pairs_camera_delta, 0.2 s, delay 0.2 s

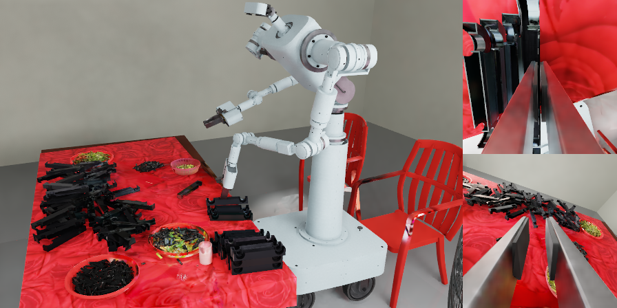R -127 -158 2266, -88 44 -18, -43 -56 71, 18. L -37 208 2043, -22 90 38, -4 -39 92, 2. Camera 964, 0 -94 -34

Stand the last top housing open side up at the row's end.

R: position x=+0 y=+0 z=+0 grip=-1 | L: position x=+2 y=-4 z=+29 rotation rx=-1.5 ry=+0.9 rz=+2.7 grip=-2
